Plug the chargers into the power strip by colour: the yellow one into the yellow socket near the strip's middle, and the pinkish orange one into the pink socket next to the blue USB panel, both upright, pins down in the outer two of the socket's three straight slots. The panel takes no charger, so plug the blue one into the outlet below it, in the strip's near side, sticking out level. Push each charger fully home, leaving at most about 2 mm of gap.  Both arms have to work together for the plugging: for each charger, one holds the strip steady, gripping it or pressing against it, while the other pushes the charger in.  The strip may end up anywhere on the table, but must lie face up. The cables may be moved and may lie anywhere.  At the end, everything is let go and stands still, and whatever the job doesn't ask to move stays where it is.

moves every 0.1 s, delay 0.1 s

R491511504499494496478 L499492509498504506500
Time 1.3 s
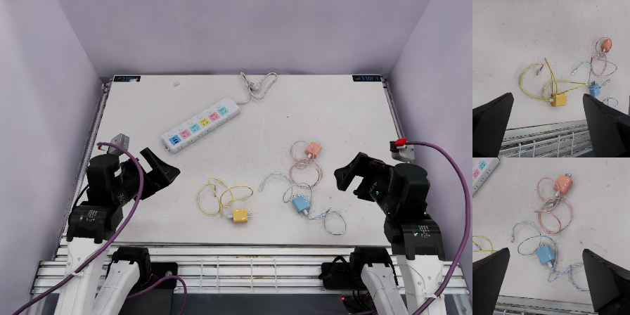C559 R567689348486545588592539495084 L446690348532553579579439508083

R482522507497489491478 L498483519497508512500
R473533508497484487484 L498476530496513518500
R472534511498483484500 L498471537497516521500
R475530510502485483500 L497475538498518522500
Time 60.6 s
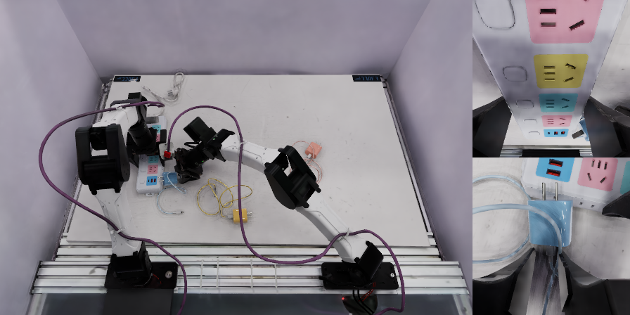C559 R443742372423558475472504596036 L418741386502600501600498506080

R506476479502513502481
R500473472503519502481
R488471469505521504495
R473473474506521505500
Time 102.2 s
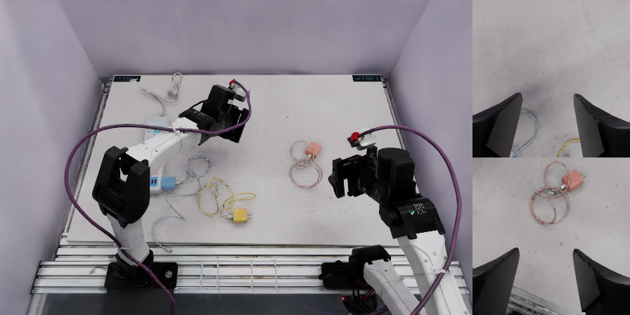C559 R561692350470557577593501536062 L491711400529571564588506453062

R501502501 L541486511508500492500
L543487509508500492500
R500498501 L551489507509501492500
R499498500 L557493503508502492500
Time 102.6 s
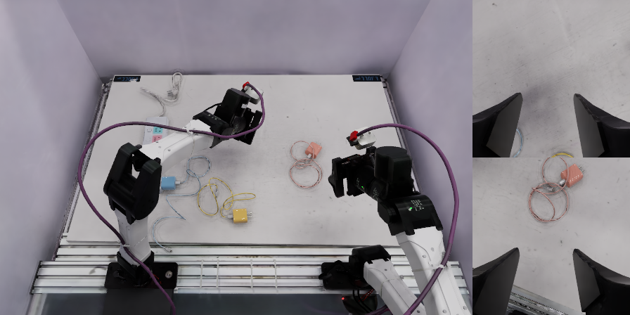C559 R561693350471558576594502535062 L501713401532568566587506451062

R499498500 L558494500508502492500
R499498500 L557493501508502491500
R499498500 L555491500508501490500
R500498500 L555491498508501490500
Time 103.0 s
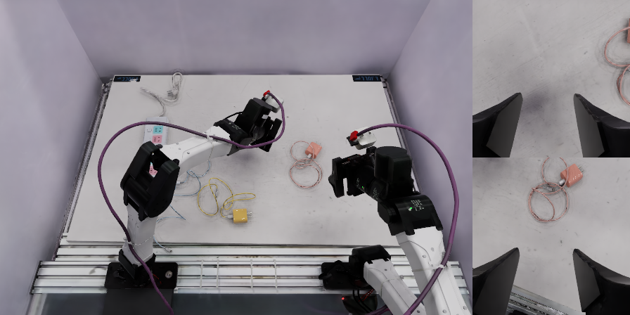C559 R561693350471558576594502534062 L516717397537566566584506447062

R500498500 L555491496508501490500
R500498501 L555492493507501490500
R499498500 L554493491507501490500
R499498500 L551492491506501490500
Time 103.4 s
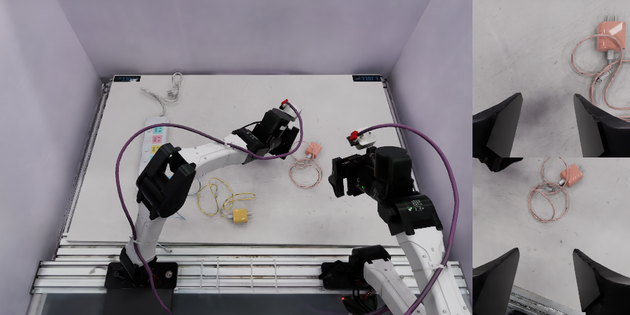C559 R561693350471558576594502534062 L529721393541563566582506443062

L540489496506500490500
L535487497506499490500
L531486498505499490500
L531486498505499490500
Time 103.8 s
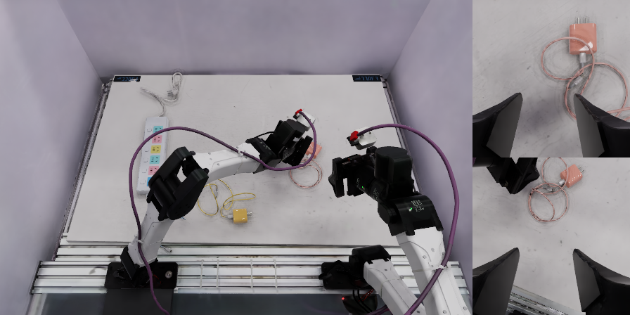C559 R561692350471558576594502534062 L537724389544561566581505442062

L530487497505500491500
L528487497504500492500
L524486499504499492500
L522484500504499492500
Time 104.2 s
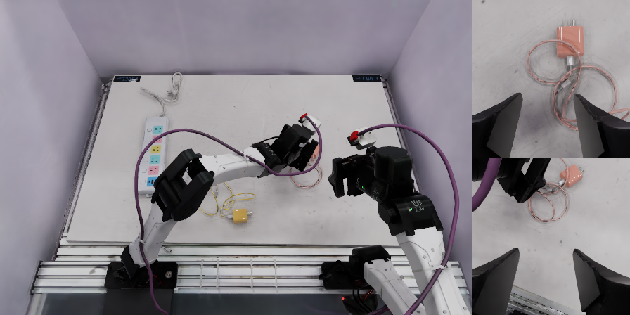C559 R561692350471558576594502534062 L542725387546560566580504440062

L521485500504499492500
L522485500504499492500
L522486499503499492500
L520485500503499492500
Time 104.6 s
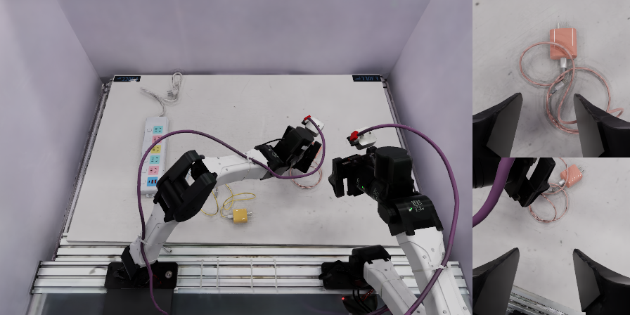C559 R561692350471558576594502534062 L544726386547559566580504440062

L517484502503499493500
L515483503503499493500
L514483504503498493500
L513484504503499493500
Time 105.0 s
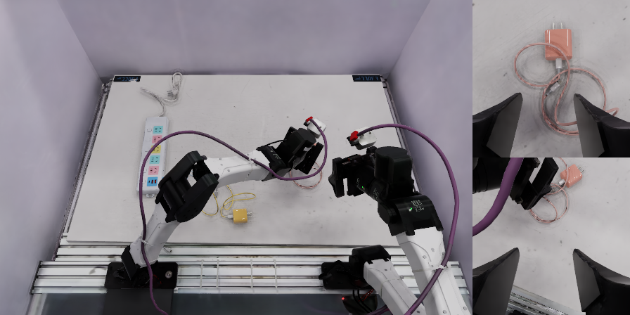C559 R561692350471558576594502534062 L545726386547558566580503440062

L513484503503499493500
L512486503503499494500
L509490501502499496500
L505495500
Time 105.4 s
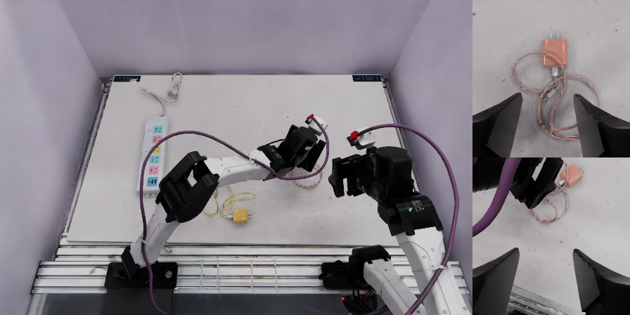C559 R561692350471558576594502534062 L548722386549554568581501441062

hold
L498502501
L498503501
L498502501
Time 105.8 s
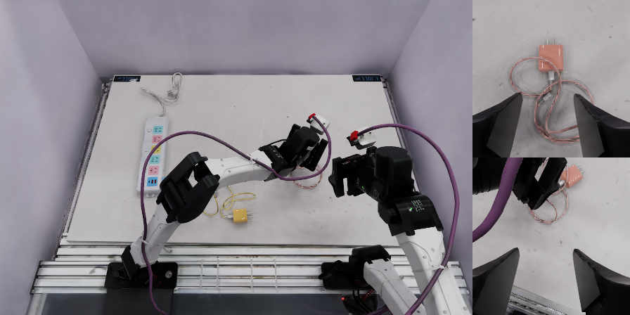C559 R561692350471557577594502534062 L549722386550553569581500441062

L498501501
hold
hold
L505513505
L510526510
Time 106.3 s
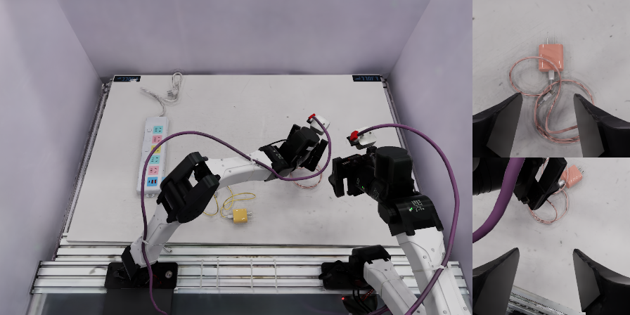C559 R561692350471557577594502534062 L549722386550553569581500441062

L511528510
L513532513499500502500
L513524517
L515514521
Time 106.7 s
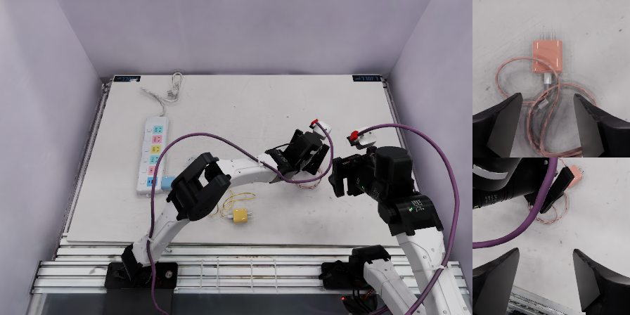C559 R561692350471557577594502534062 L554733389549555568581501441062

L507510515
L503511513
L503509512
L505508513
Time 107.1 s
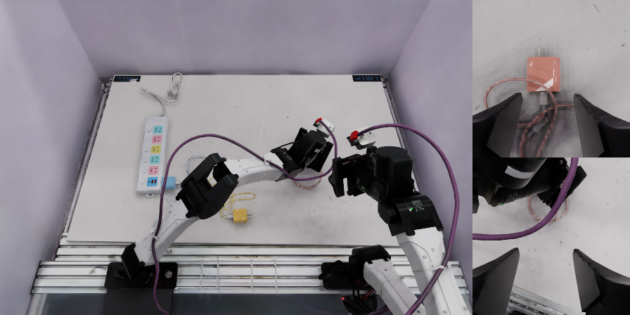C559 R561692350471557577594502534062 L557735394549553569582500442062

L503510511
L500511509
L499511508499501503500
L500509507499501503500
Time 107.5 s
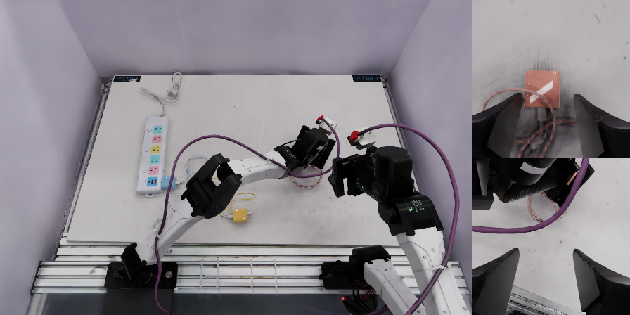C559 R561692350471557577594502534062 L559737397548553570582500443062

L500508508
L500508507499502502500
L497508505499502503500
L496507503499502503500
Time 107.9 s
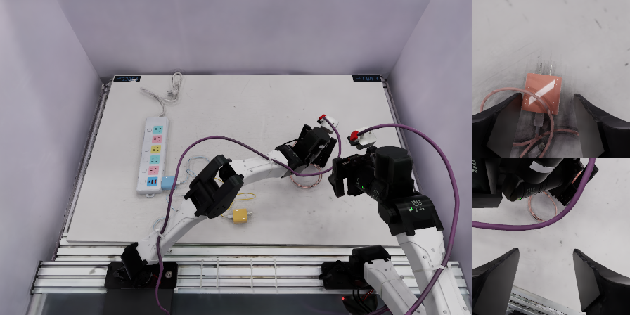C559 R561692350471557577594502534062 L561738399548553570582500443062

L496505502499502503500
L497503501499502502500
L497504501499502502500
L497504501499502502500
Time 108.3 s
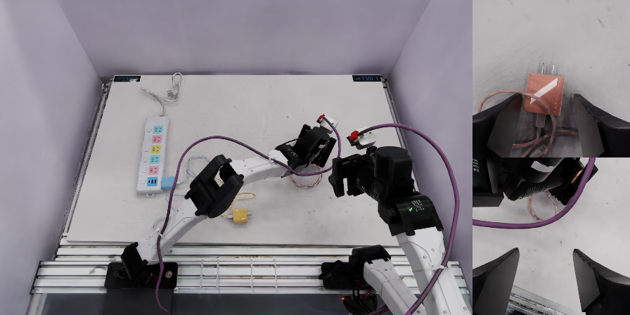C559 R561692350471557577594502534062 L561738399548553570582500443062

L497504501
L497503501
L498502500
hold
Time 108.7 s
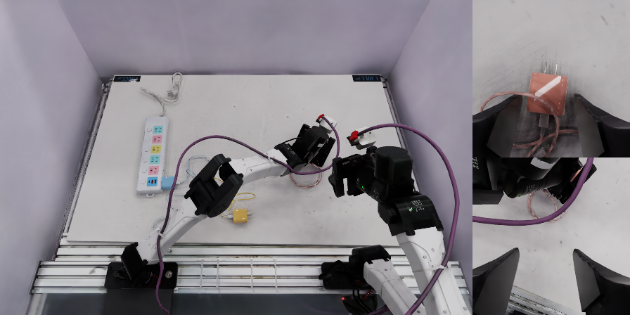C559 R561692350471557577594502534062 L560739399548554569582501442062

hold
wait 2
L502501501500507500500
L503502502500514500500
L503501502500513500460
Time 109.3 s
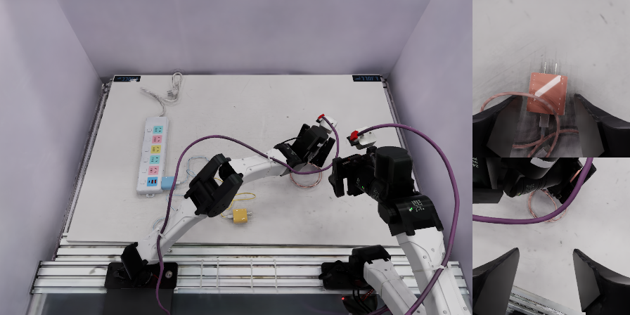C559 R561692350471557577594502534062 L560739399551555566579501439062

L502501503500509500460
L502500501501505499460
L504500498501504499460
L504500497501503499460
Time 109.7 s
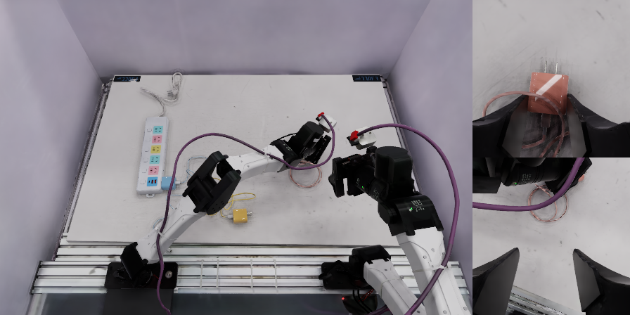C559 R561692350471557577594502534062 L560739400555555563575501433044

L503500498501502499460
L497480495
L492460492
L486441488
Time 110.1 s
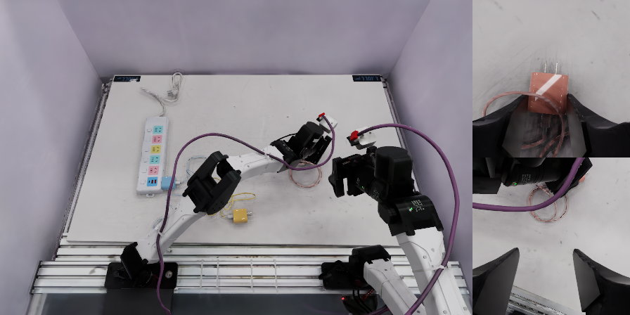C559 R561692350471557577594502534062 L560739400556555562573501432044

L483422486
L489425490502500497490
L494438494503499496490
L496462496502499497490
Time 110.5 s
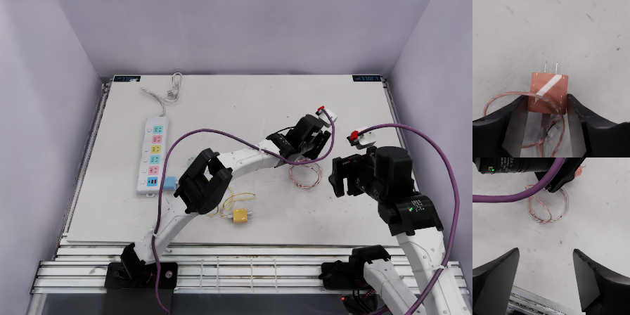C559 R561692350471557577594502534062 L557723398557554562573501432044

L496484495
L495491495
L496488496
L497486498
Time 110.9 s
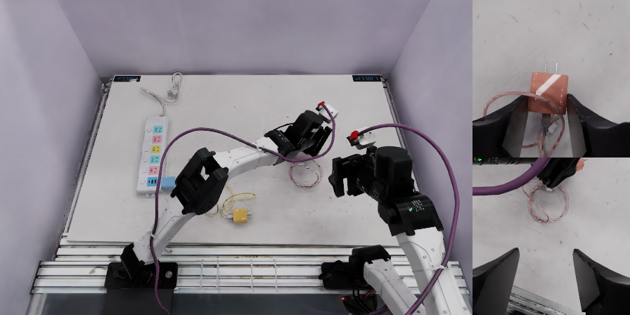C559 R561692350471557577594502534062 L556724397556556561573501432044

L499483499
L500481501
L501484501
L501491502
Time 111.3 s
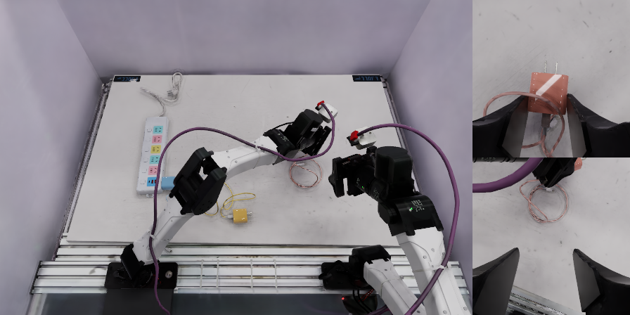C559 R561692350471557577594502534062 L555720396557555562573501432044

hold
L500504501
L500504501
L501505501
L501505501
L501504501
L501504501
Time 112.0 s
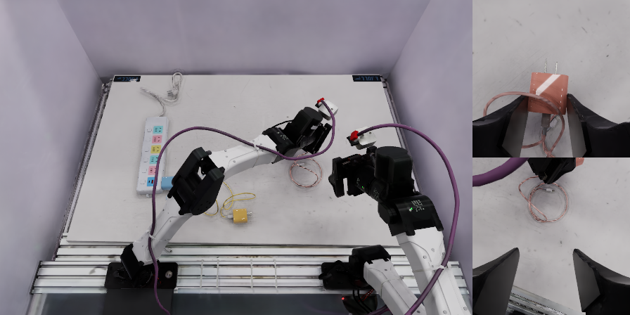C559 R561692350471557577594502534062 L555718397556554562574501433044

L501504501
L501504501
L501504501
L501504501
L501504500
L501504500
L501504500
R500500500500500500460 L487499505498497501490
R500500500500500500460 L473494509496493502490
R500500500500500500460 L460489511494490502490
R500500500500500500477 L463489509495491503490
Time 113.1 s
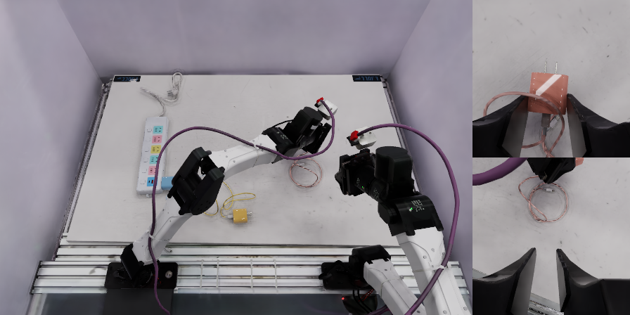C559 R561692350471557577594502534020 L553720398555556563576500434044

R500500500500500500481 L455481508495490503490
R500500500500500500493 L454471506496489501490
L450467503495489501490
L459469502496491500490
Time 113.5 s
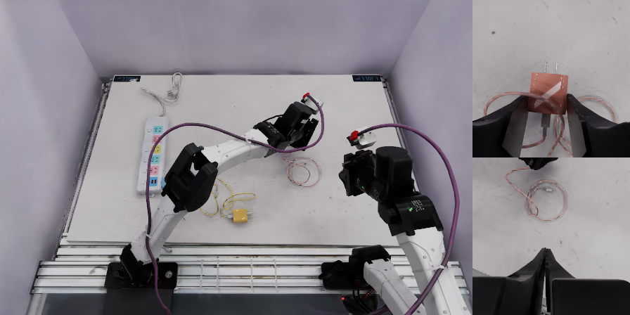C559 R561692350471557577594502534000 L542719401546561564582499442044

L457472502496490501490
L453478499495489502490
L446482496493488503490
L456484496494490503490
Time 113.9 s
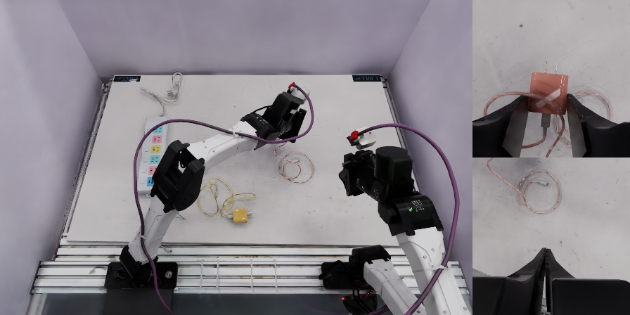C559 R561692350471557577594502534000 L532714403540563566587497450044

L454480496495490502490
L453479494495489502490
L446481491494488502490
L455482492495490502490
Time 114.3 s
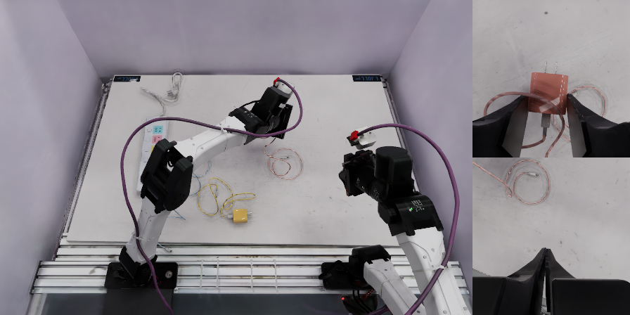C559 R561692350471557577594502534000 L521710403533567567591496459044

L453482492496489502490
L452484490495489502490
L446486485493488503490
L455487487494490503490
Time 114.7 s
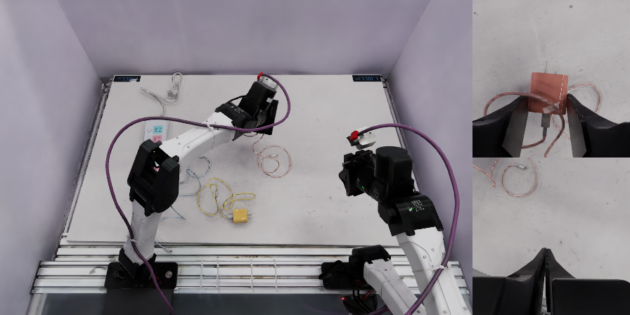C559 R561692350471557577594502534000 L510707402526569567595495468044

L453485487495489502490
L452487483495489503490
L446490479493488503490
L455490483495490503490
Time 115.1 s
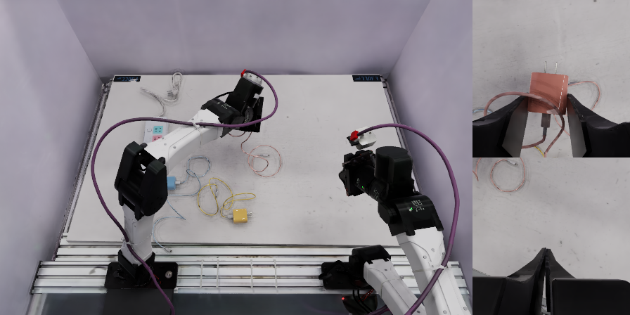C559 R561692350471557577594502534000 L499704401519572567597495478044

L454489482495489503490
L453491479494488503490
L447494474493487504490
L455495478494489503490
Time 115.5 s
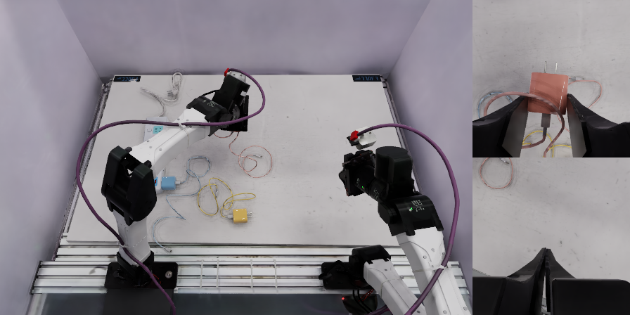C559 R561692350471557577594502534000 L488701398512574566599495488044

R491493509500496500500 L453494477494489503490
R482485517500493500500 L453494475494488503490
R474479525500491500500 L447497470492487504490
R480484521501493500500 L456497474494489504490
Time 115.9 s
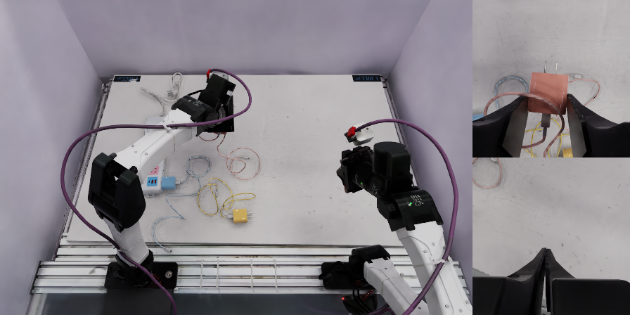C559 R557689354467558574592502540000 L477699394505577564600495499044

R479486520502494500500 L457497472494489504490
R476487519501494500500 L456499469493488504490
R469480523502491500500 L450502465491486504490
R476483520502494501500 L457501470492489504490
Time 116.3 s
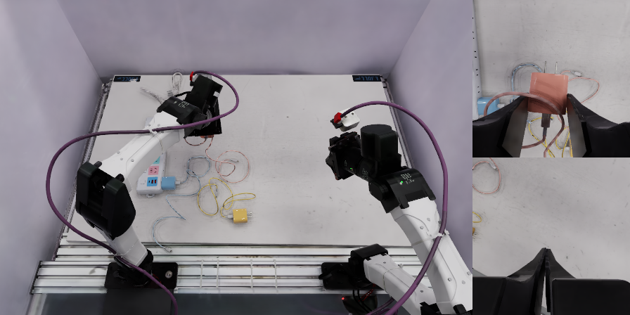C559 R549684360461558571588501547000 L467697389498579562600496509044

R476490520501495500500 L457502469492488503490
R473492518501494500500 L457506467490487502490
R465486521502492501500 L453510463488485501490
R461487524502492501500 L454511465487484500490
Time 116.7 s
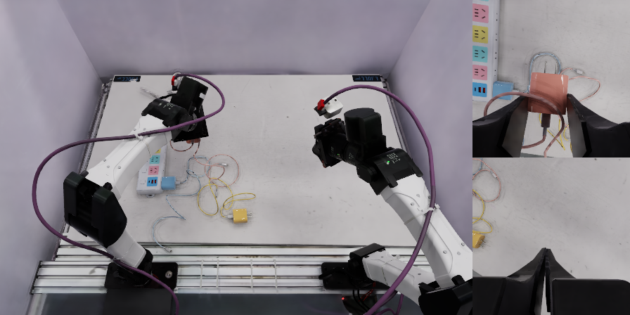C559 R540682366456559568584502554000 L457697384491581557598496521044

R461491523501492501500 L460512467486484498490
R460492520501492501500 L467515468485485497490
R459493519502492501500 L474518471484486494490
R458495518502493501500 L479519474483487493490
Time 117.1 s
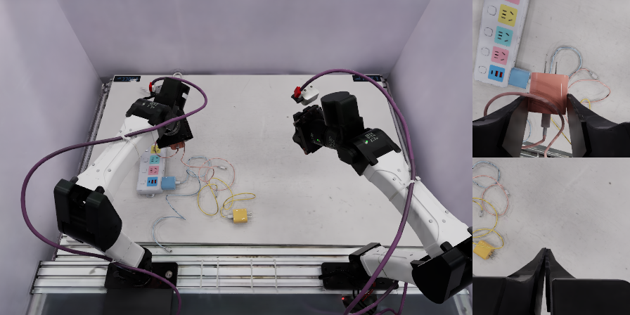C559 R528680373449559563579502562000 L447698380485586549593496537044

R458496517502493501500 L483519476483488492490
R457498515501493501500 L487521479482488491490
R456499514501493501500 L489521481482488490490
R456500513501493501500 L491519483483488489490
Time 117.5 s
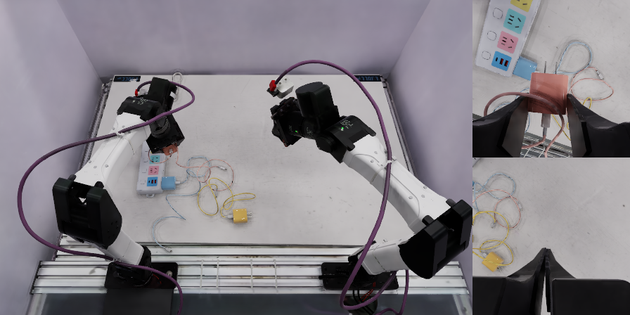C559 R514680377444558559573502568000 L442703378486592537587493549044

R456503510501493500500 L492514485484488489490
R456504509501494500500 L493510486485488489490
R456505507501494500500 L494509486485488489490
R456506506501494501500 L494510485485488488490
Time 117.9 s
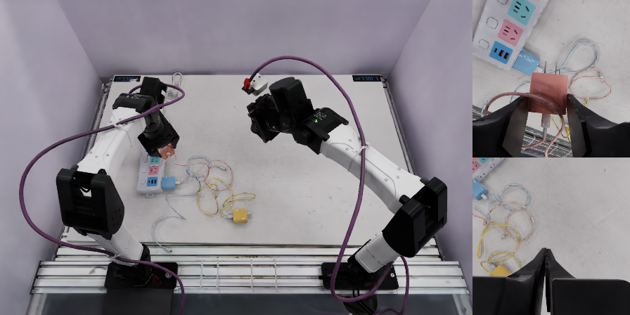C559 R499681380439558554567502574000 L439707378491596527579491561044

R456508505501494501500 L494509484485488488490
R457509503501494501500 L494508484485488488490
R456510501501494501500 L495507484485487487490
R455511499501494501500 L496506484485487487490
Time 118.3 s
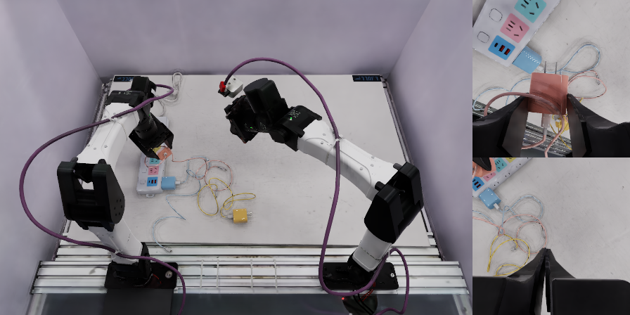C559 R485685381435558549561502579000 L435709379497598518570489571044

R456511499501494501500 L496506484485487487490
R456512497501494501500 L497504484485487487490
R457513496501494501500 L497504484485487487490
R458514495501495501500 L498503484485487486490
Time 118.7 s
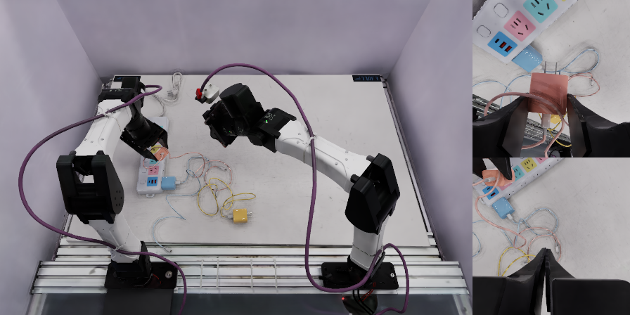C559 R471689379431558544555502583000 L433712379505599511559489580044

R458515492501495501500 L498502483485486486490
R459516491501495501500 L498501484485486485490
R460517490501494501500 L499500484485486485490
R460517489501494501500 L499499485485486485490
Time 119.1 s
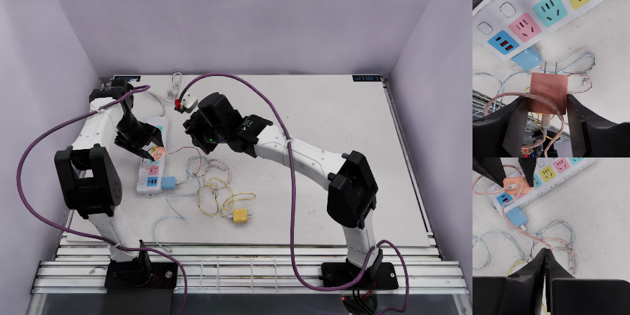C559 R458695376428558539549502587000 L429714380513599505546489588044

R461518488501495501500 L500498484485486485490
R461519487501495501500 L501497484485486485490
R462521486501495501500 L501496484486486484490
R463522486501495501500 L500496485486485484490
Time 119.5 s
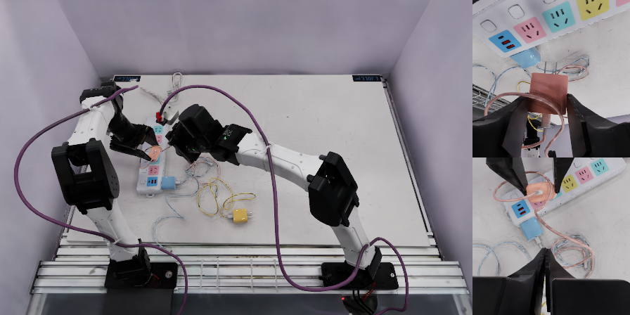C559 R446701371426557535543502590000 L426715380522598501533492594044

R465523486501495500500 L501496486486485484490
R467526487501496500500 L500495487486485483490
R467528488501496501500 L501494487486485483490
R469531489501497501500 L501494487486485482490
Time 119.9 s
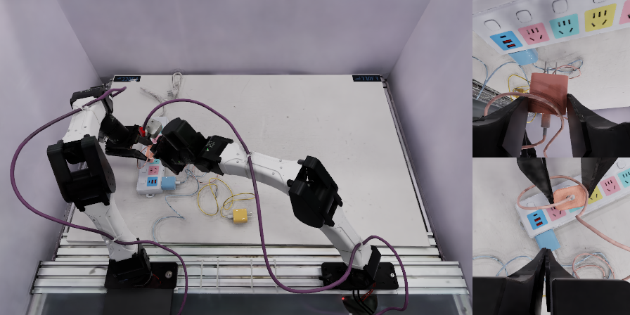C559 R435709366424557531538501592000 L423716381531595499518495598044

R472535492500497501500 L501495487486485482490
R474537494 L501496488486485482490
R476536496501498501500 L501496489486485482490
R480536499 L502504489487486483490
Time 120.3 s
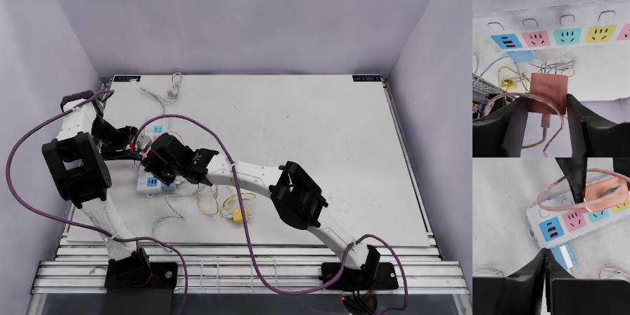C559 R427721363423558528535502594000 L419718382540591498504500600044

R484532501 L503509488488489485490
R488527503 L505512487490491486490
R490521505 L506513487490493487490
R490515505 L507512486491494488490
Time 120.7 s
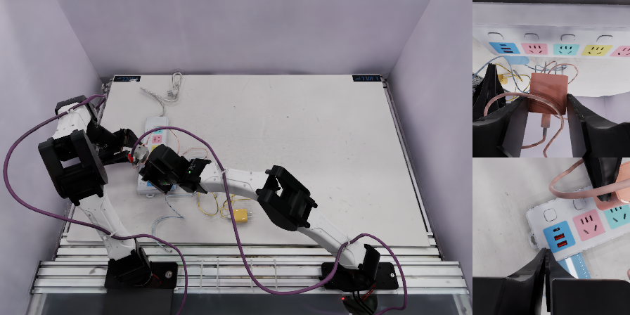C559 R424732363423558527534501594000 L417722382546589498496504600044

R492510504 L508508487492495489490
R496509502501500501500 L510503486492496490490
R499509500500500499500 L511499486492497490490
R501510499 L512497485492498490490
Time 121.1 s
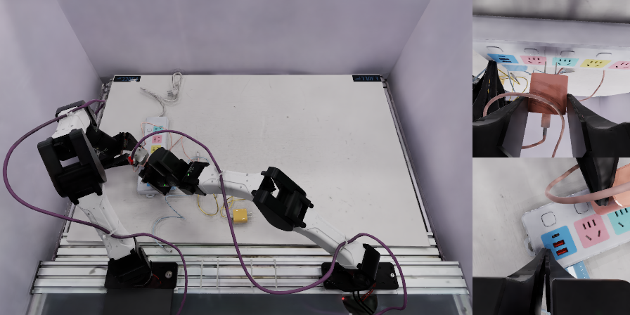C559 R422734364423557527534501594000 L416725383547588499493505600044

R503513498499500497500 L512497485492498490490
R505515498498500496500 L512496485492498491490
R505517497498500496500 L511496485492498491490
R505517497498500496500 L511496484492498492490
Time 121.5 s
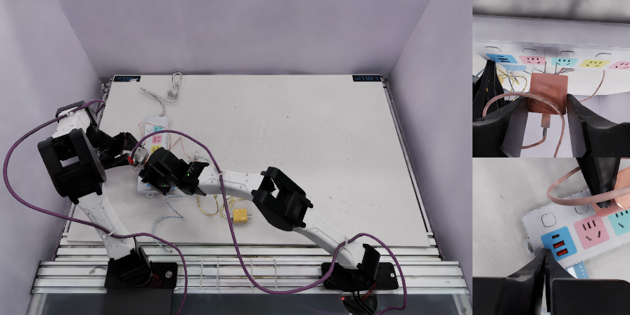C559 R422735364423557527534501594000 L416725383549587499493505600044

R505517497498500496500 L509497485493498493490
R506517497498500496500 L507497488494499495490
R505517497498500496500 L504497493496500497490
R505517497498500496500 L502497497
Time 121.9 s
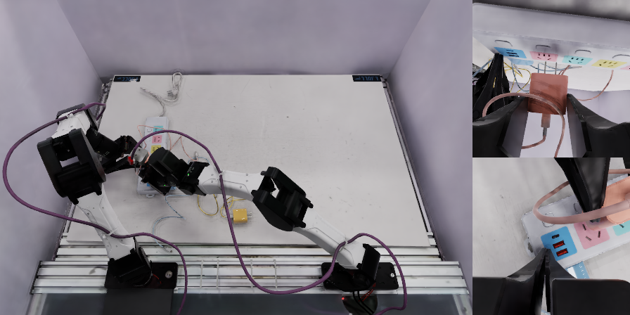C559 R422735364423557527534501594000 L418724379555584495492512599044

R505516497498500496500
R506516497498500495500
R506516497498500495500 L498499502
R506516497498500495500 L498500503
